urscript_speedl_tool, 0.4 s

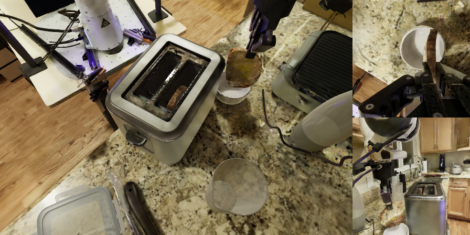R 183 364 370, -4 100 -3, -9 -3 -100, 13. Camera 549, 0 89 46, 100 0 0

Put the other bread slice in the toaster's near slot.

speedl(in_tool([0.002, 0.001, -0.003, 0.00, 0.00, 0.00]), a=5)
rq_move(219)
